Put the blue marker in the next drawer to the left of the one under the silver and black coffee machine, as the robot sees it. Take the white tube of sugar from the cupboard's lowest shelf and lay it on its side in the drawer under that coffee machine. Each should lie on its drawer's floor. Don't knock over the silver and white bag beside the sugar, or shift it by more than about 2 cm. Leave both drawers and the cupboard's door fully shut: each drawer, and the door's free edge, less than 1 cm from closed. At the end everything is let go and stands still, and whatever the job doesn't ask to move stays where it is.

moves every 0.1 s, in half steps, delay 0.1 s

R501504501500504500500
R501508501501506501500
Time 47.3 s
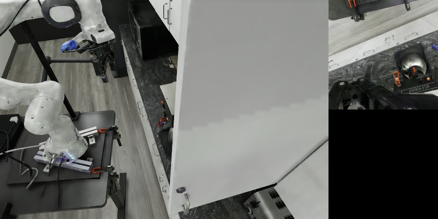C548 R443631412509599487514512598088e325585385

R506518503504516501500
R508528506507524501500
R513540507510536501492
R516550510513544501492
R518556510514548503489
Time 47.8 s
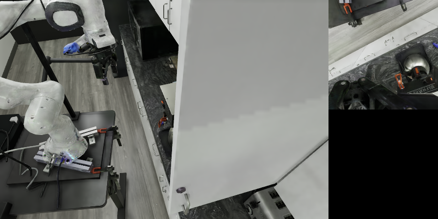C548 R444636413506599489526509596083e326584387

R518560510514552503495
R518560510514554503492
R518560510514554503500
R518560510514554503492
R518560510514554503495
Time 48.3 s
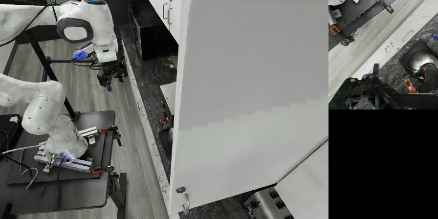C548 R446647415502600497554502584071e328583392

R518560510514556503491
R518560510514556503500
R520560509514556503492
R520560509514554503500
R520560509514554503492
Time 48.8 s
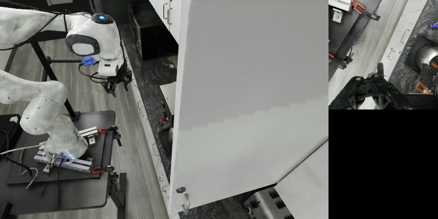C548 R449658417500600506579497562059e331581397

R518560510514556503500
R518560510513556504492
R518560507513556504500
R518560507513556504492
R518562507516556504500
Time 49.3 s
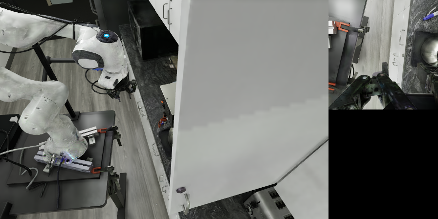C548 R452669419501599515595495532047e334579400

R520564506514556503493
R521568504514554503500
R523574500513554504495
R525578497513556504500
R525584494513556504500
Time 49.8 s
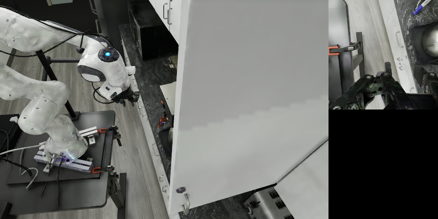C548 R456682420505597523600495499039e340576402

R527586493513556504500e579466517
R527590493513556504500e593464511
R528590492511556506500
R528590492513556507500
R530592493513556507500
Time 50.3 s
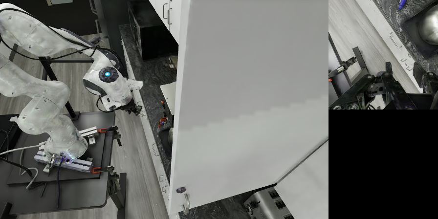C548 R460697419514595528594497465038e353571403

R530594493513554507494
R530596496514554509494
R531596500516552507494
R535598504514552506500
R535600504514552506500
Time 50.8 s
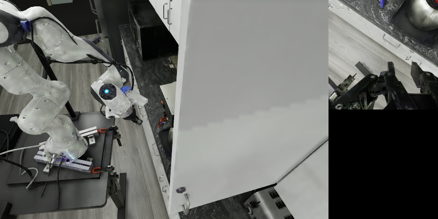C548 R464713416522593530575503434031e378566399

R537604503513550507500
R538604501513550507500
R542606494513550507500
R542608492513550510500
R538608490511548511500
